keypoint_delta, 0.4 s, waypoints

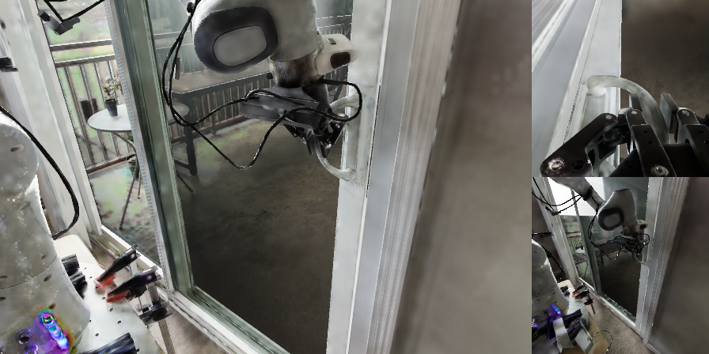R 95 267 628, 26 91 31, -80 2 60, 26. Camera 508, -1 46 89, 100 3 0

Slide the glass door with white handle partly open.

R542500463487500509529500479
